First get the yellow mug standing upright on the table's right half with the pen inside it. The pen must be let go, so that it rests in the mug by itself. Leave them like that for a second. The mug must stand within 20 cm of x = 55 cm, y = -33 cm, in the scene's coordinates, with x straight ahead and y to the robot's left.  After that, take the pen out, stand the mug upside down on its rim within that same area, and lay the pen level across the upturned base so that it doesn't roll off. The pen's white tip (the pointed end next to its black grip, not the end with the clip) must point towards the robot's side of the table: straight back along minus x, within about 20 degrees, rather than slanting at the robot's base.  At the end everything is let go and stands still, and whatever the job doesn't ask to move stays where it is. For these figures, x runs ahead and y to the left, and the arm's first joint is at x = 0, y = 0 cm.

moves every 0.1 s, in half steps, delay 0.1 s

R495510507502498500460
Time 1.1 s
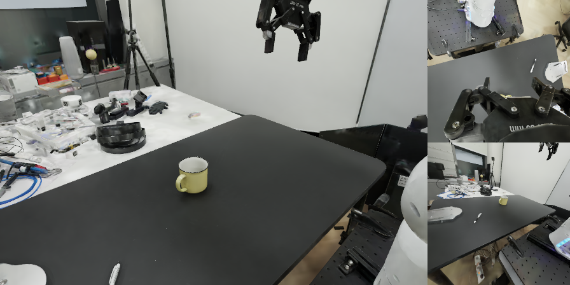C528 R533533394490592463412474459088e586468310

R488520512502498498460
R476542527506496499460
R465560539509494497470
R468556535509494497480
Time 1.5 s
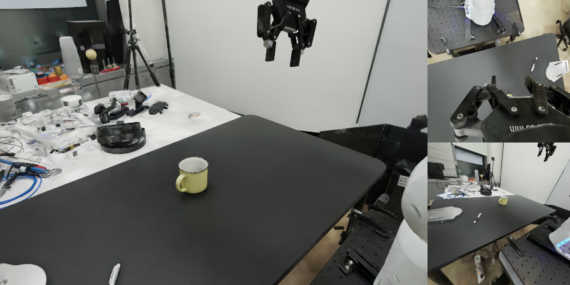C528 R532536396490593464412474459059e585468311

R467562539509492497491
R465564543511490498500
R464570549511490498500
R472556538509490497500
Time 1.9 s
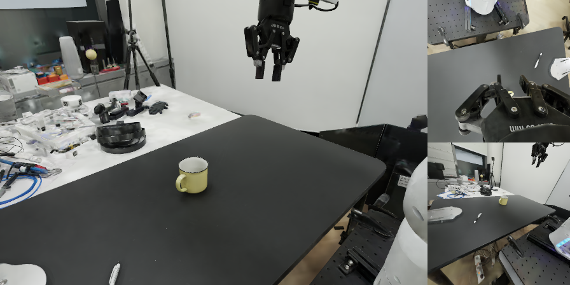C528 R526545401491594467413477456045e582468315

R472558538509490495500
R469560544511490496500
R464568549513490496500
R473554540511492498500
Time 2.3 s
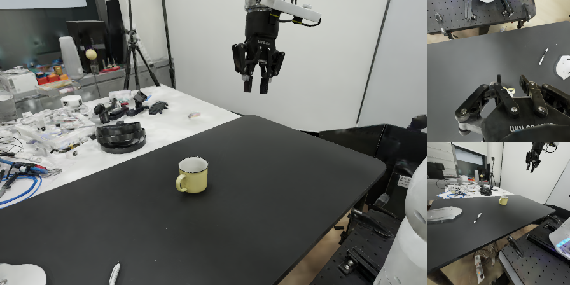C528 R520554407493595471415479452045e577468320

R473558540511490498500
R471560544512490498500
R464568549513490496500
R471554540511490496500
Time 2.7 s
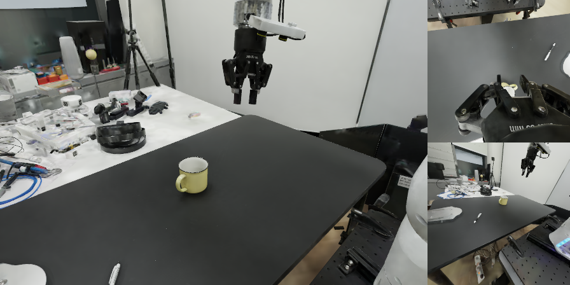C528 R515563412495597475416482449045e572468325

R469558542511490496500
R468560546511490498500
R463566553512490498500
R471552544511490498500
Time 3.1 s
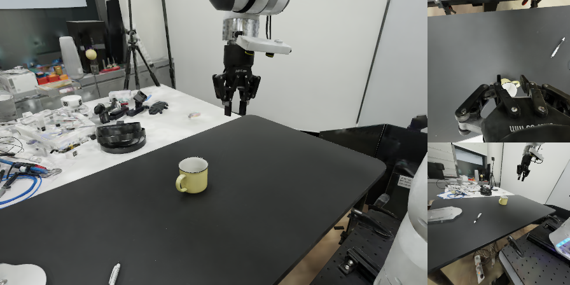C528 R510573417496598479418485445045e567469330

R468556546511490498500
R464556551511490498500
R458562558512490498500
R466548549509490497500
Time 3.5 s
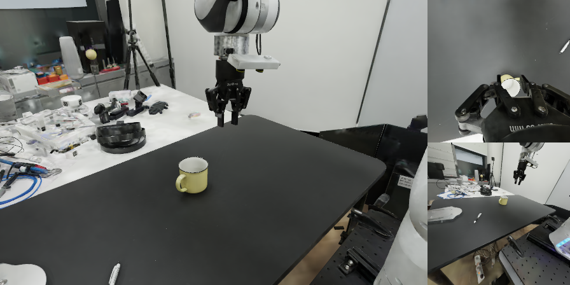C528 R506582422497599484419488442045e562471335

R462554551509490497500
R459556554511490498500
R454564562512490500500
R462550551510490500500
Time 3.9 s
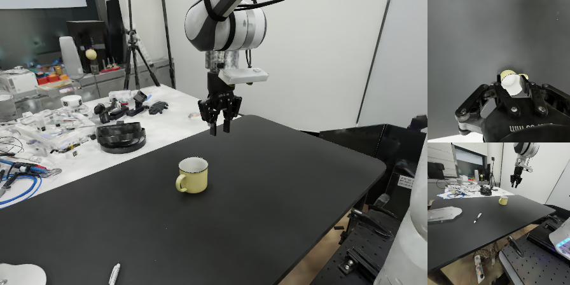C528 R501591428499599488421491439045e556474341

R462556551510490500500
R461560553510490500500
R459564554510490500500
R465554545508492499500
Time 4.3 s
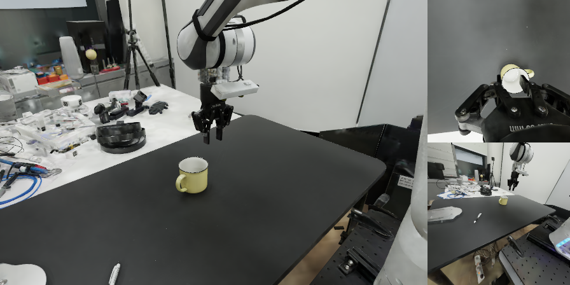C528 R496600433499600492423495436045e550478346

R467550541508492499500
R470542538508492499500
R474534536508492501500
R477530533506494501500
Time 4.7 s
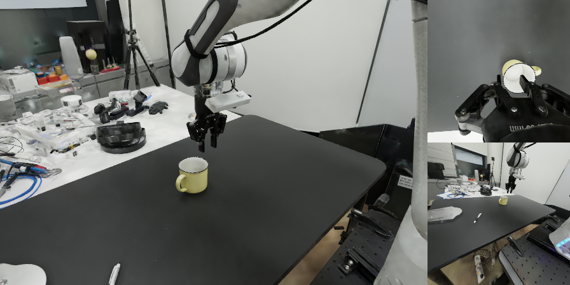C528 R492609437500600496425497434045e545482351

R481524529506494501500
R482518525506494501500
R484514524504494501500
R484512522504494501500
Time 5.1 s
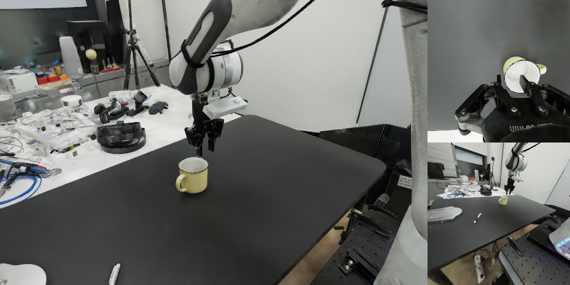C528 R491613439500600497426498433045e543485353

R485512520504496501500
R485514520506496501500
R487512518504496501500
R489506517
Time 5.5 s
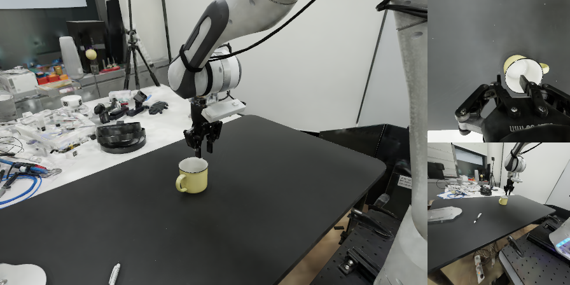C528 R490615440500600498426499432045e541486354

R492502515
R492498515
R492496515
R492496515
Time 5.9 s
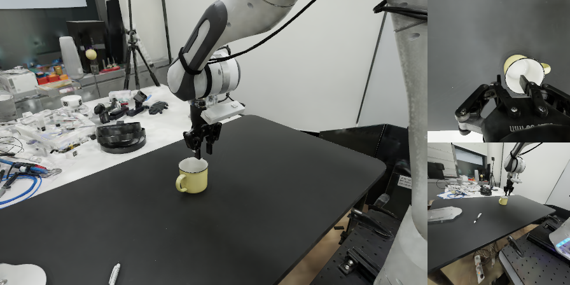C528 R489616441500600499427499432045e541487355

R494498513
R497500508
R499500504
hold
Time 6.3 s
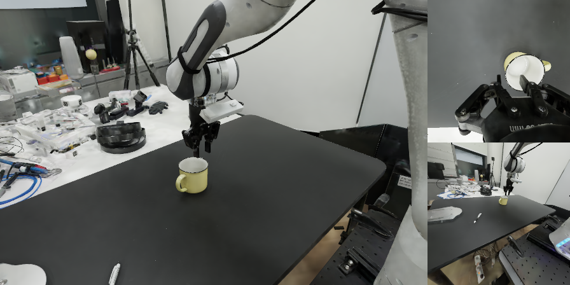C528 R488616442500600500427500431045e540487355

hold
hold
hold
hold
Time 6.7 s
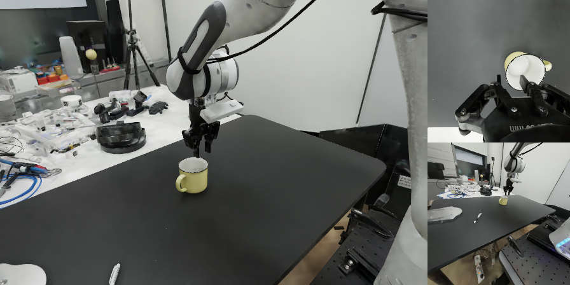C528 R488616442500600500428500431045e540488356

R502502498
R504506499
R506510499
R510514500
R510516500
R509518497
R509520497
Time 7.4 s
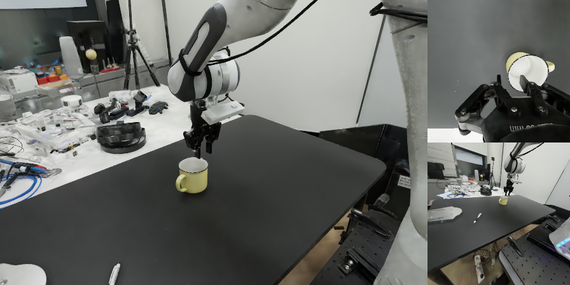C528 R489617443500600500428500431045e540488356

R507516495
R505518495
R503518494
R501518492
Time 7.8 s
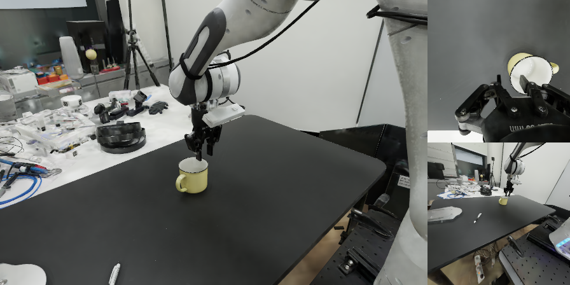C528 R490620444501600500428500431045e540489357

R501518492
R501520492
R503518494
R503518494
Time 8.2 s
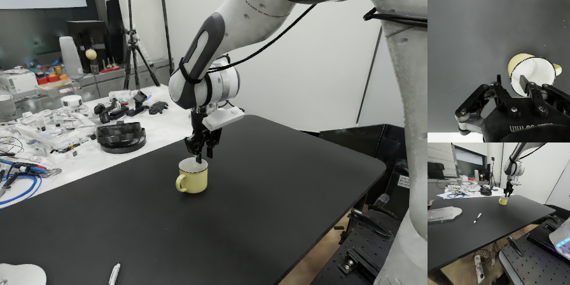C528 R490622443501600500428501431045e539490358

R503520494
R501518494
R501516492
R499514492
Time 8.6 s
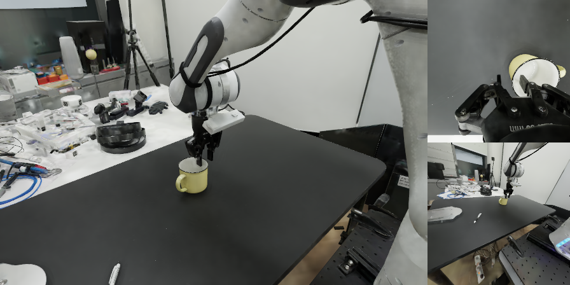C528 R490625444501600500428501431045e539491359

R499510494
R501506494
R501502494
R501502494
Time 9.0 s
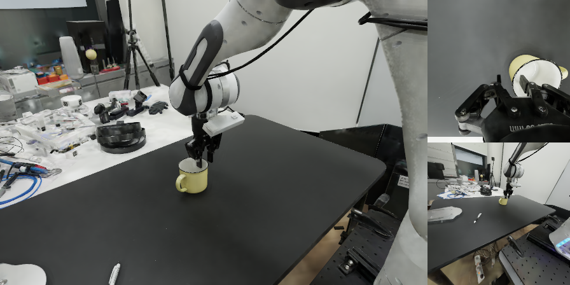C528 R490626443501600500428501431045e538492359

R499500494
R499500494
R499502494
R499502494
R501502494
R501500494
R501500496
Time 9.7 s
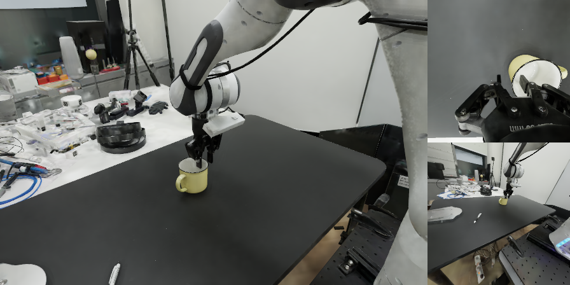C528 R490626443500600500428500431045e538492359

hold
R500496498
R500496498
R500496498
R500496498
R500496498
R500496498
R500496498
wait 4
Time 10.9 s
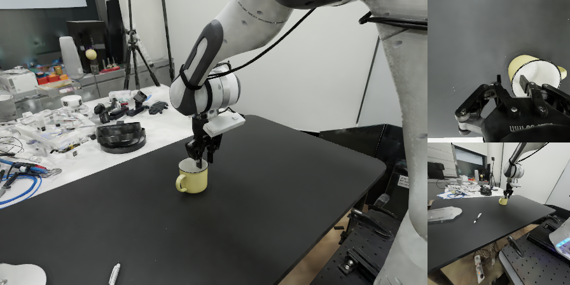C528 R490626443500600500428500431045e538491359

hold
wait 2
R500500500500500500460
R500500500500500500460
R500500500500500500460
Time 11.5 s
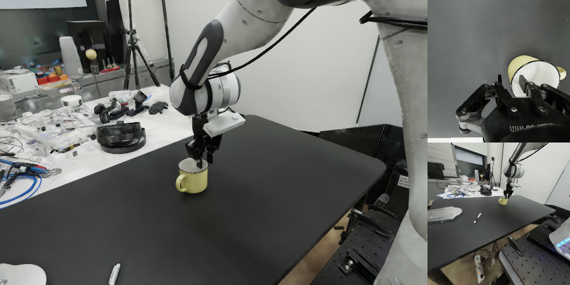C528 R490626443500600500428500431037e538491359

R500500500500500500468
R500500500500500500479
R500500500500500500489
R502502500500500500495
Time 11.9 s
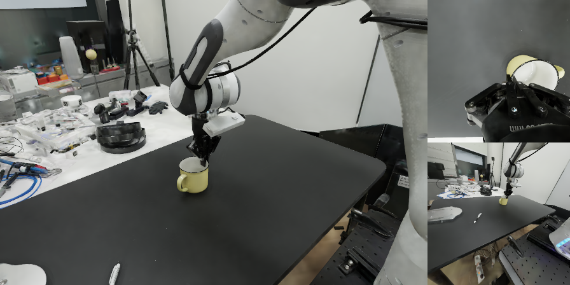C528 R490626442500600500428500431005e538491359

R506506501
R506506501
R506506501
R506506501
R506506501
R506506501
R508498501
R510490502
R518472501
R524454502500502498496
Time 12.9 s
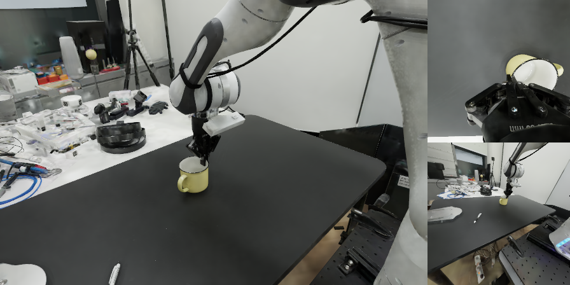C528 R490625443499600500427499431004e539491359

R540440502500510500496
R552426502500516500496
R569430501500526500496
R582438497500536500496
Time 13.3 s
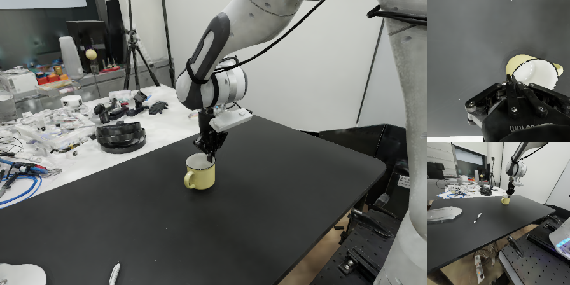C528 R497622444500600500425500434004e541488357

R566452494500532502496
R566462492500536502496
R568468495500540502496
R557470499502538502496
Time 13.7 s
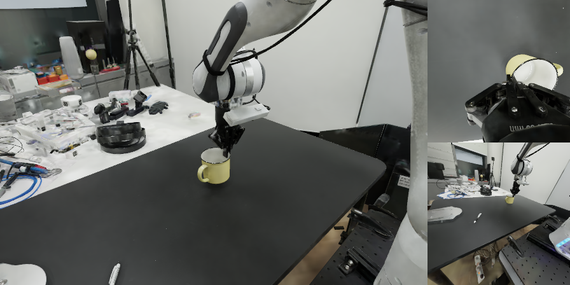C528 R509618444501600499416501446004e546484355

R564472502502542502496
R568470505503544505496
R558472507503540505496
R564470508505542505496
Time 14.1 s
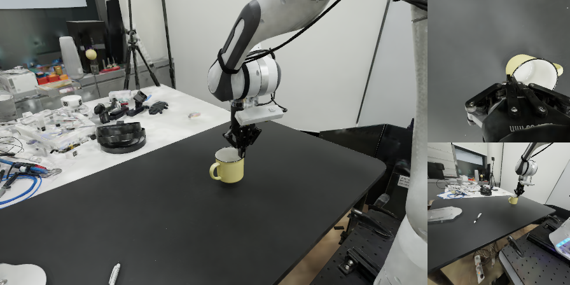C528 R522618443502600498407501462004e550482353

R567470509505544505496
R555470509505540505496
R562472508505542505496
R565472510505544505496
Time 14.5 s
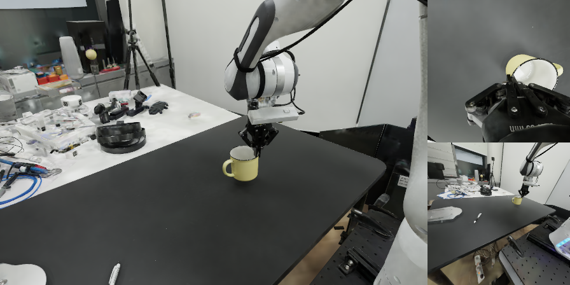C528 R534618443502600498402502480004e553480353

R557472511505540505496
R563472512503542505496
R567472513505544505496
R557472513506540503496
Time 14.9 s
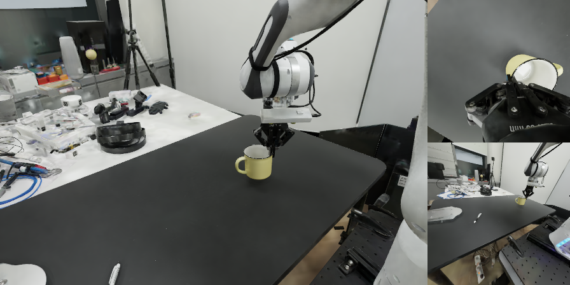C528 R546618443502600498400502499004e556479352

R559480513506538503496
R552486514506536503496
R536486516505530505496
R528496517506524503496
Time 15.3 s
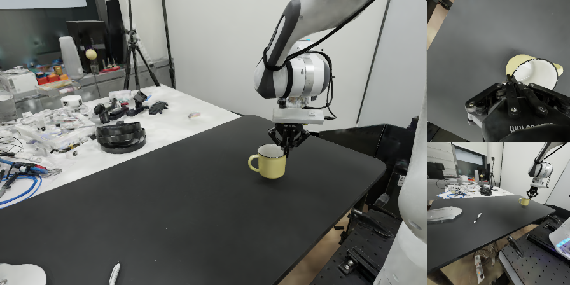C528 R557618443502600498401502515004e559479352

R517504519506518503496
R513510520506516503496
R505506521504512501496
R500508524504508501496
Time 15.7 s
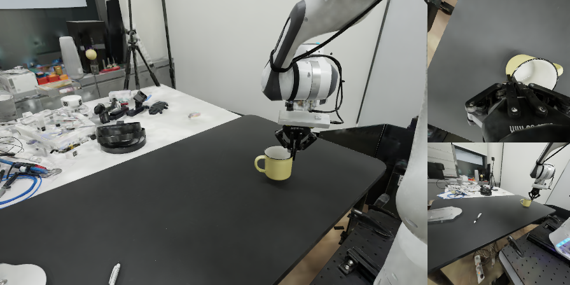C528 R562621442500600498403501523004e560479353

R496508526504506501496
R494508527506504503496
R494510527506504503496
R494508527
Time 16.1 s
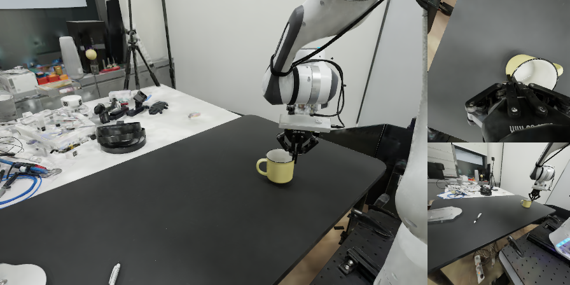C528 R563623442501600498403501525004e559480355

R494508527
R494508527
R492506525
R492506525
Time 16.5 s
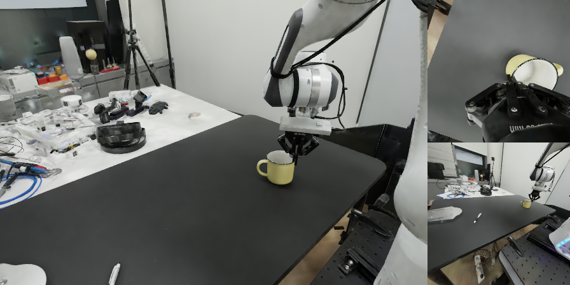C528 R564625442500600499403500526004e559481356

R492504525
R492504523
R490504523
R490504523
R493504521
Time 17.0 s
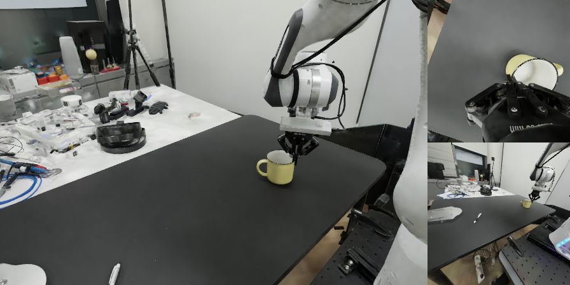C528 R564625443500600499403500526004e559481356

R493504521
R493504519
R493504519
R493504517
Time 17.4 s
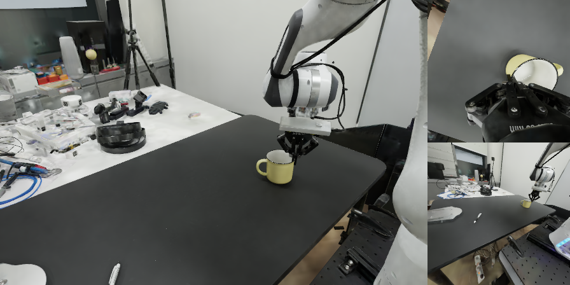C528 R564625444499600500403499526004e559481357

R496504515
R496504510
R499504504
hold
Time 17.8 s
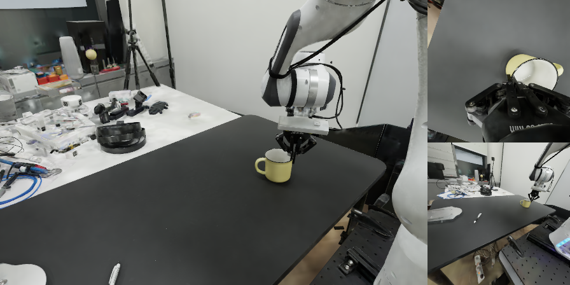C528 R563625446499600501403499526004e559481358

hold
R500504498
R500504498498500498530
R500502498498500498530
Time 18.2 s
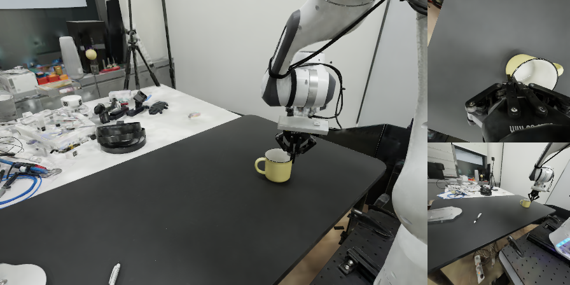C528 R563625446499600501403499526005e558482358

R500502498498500498528
R500496498500500500518
R500490500500500500509
R498488498
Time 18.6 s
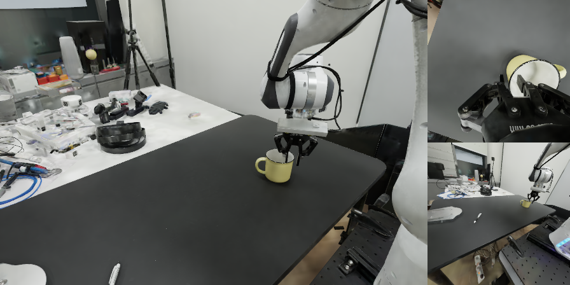C528 R563627446500600500403500525034e558483359

R500490498
R501490496
R501492494
R501492494
R501492492
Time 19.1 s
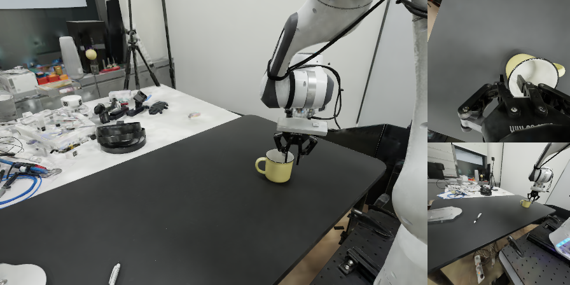C528 R563626446500600500403500525034e558482359

R501494492
R502488490
R502480490
R494462487
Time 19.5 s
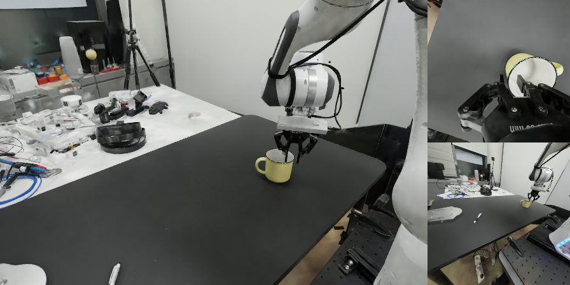C528 R563625447500600500403500526034e558482358

R487448482
R465444466498498502500
R447446451495496503500
R451462454
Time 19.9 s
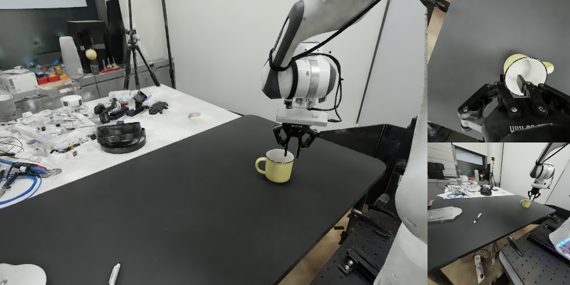C528 R560618445500600499403501525034e560479353

R444478447496496501500
R440490442496496501500
R431498434494496501500
R446500447496496501500
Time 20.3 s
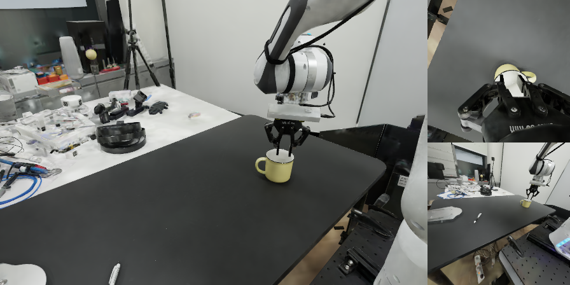C528 R552614438499600497403500523034e561475347

R441500448496496501500
R438500446496496501500
R428500440494496501500
R439500448496496501500
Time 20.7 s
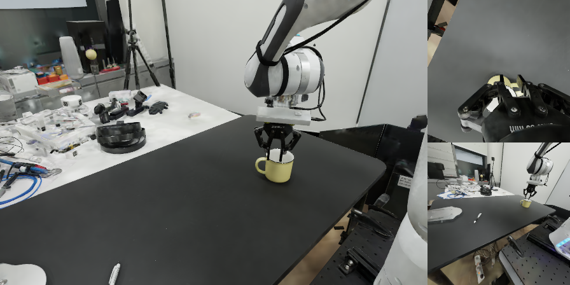C528 R543614430499600495402500521034e561474343

R437498448496496501500
R436498445493494503500
R428498440493494503500
R439498450496496501500
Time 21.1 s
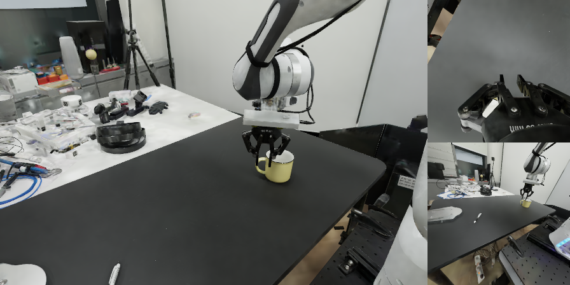C528 R533614423499600492402501519034e560473341

R435500447496496501500
R434500445494496501500
R427500440493496503500
R439500450495496503500
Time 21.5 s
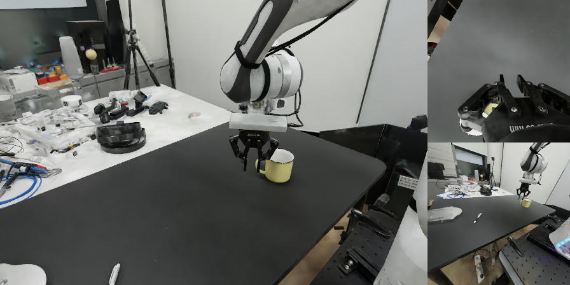C528 R523614415499599489401501516034e560473338

R435502447495498503500
R432502445493498503500
R423502437491498505500
R433502447493498505500
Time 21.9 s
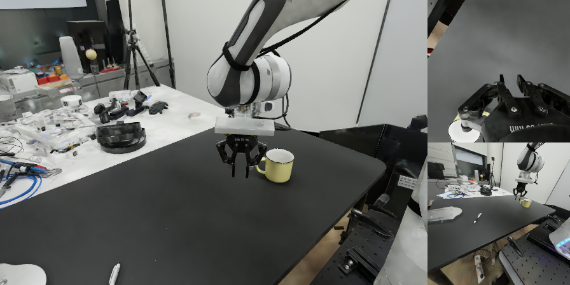C528 R514614408500599487401502513034e558472336

R432506447493498505500
R430508446491498505500
R423512439491498505500
R433512451491500503500
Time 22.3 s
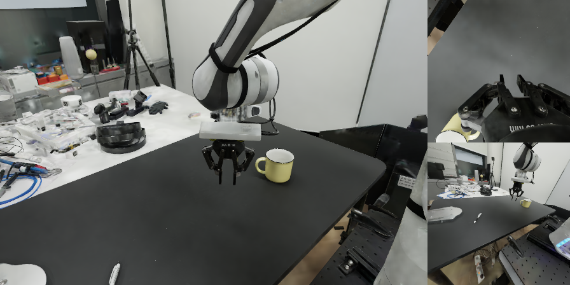C528 R505614400499599485401501511034e557472335

R429516452491498503500
R427522452491498503500
R417528448491498503500
R427528460492500501500
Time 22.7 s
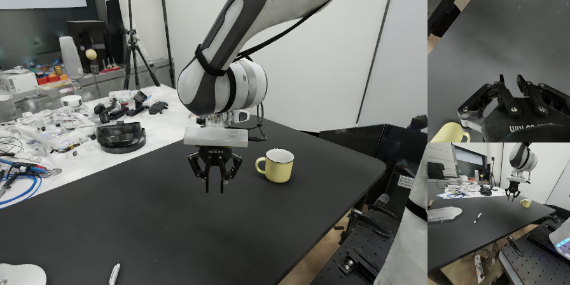C528 R496615392499598482400500508034e555473334

R423532460492498501500
R419536459492498501500
R412538454490498500500
R423534462492500501500
